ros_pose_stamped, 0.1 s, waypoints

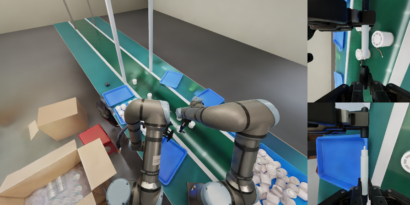R 467 -163 157, -43 31 -85, 69 -49 -53, 14. L 529 -71 163, 69 -50 -53, -43 31 -85, 14. Camera -45 71 1126, 65 1 -76, 3 -100 1
right_pose: {position: {x: 0.4669, y: -0.1630, z: 0.1567}, orientation: {x: -0.855, y: -0.437, z: 0.125, w: 0.247}}
right_gripper: {position: 0.0137}
left_pose: {position: {x: 0.5293, y: -0.0706, z: 0.1633}, orientation: {x: -0.398, y: 0.779, z: -0.433, w: 0.219}}
left_gripper: {position: 0.0142}

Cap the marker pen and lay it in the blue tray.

right_pose: {position: {x: 0.4665, y: -0.1630, z: 0.1572}, orientation: {x: -0.857, y: -0.436, z: 0.124, w: 0.245}}
right_gripper: {position: 0.0003}
left_pose: {position: {x: 0.5166, y: -0.0883, z: 0.1636}, orientation: {x: -0.400, y: 0.779, z: -0.430, w: 0.220}}
left_gripper: {position: 0.0002}
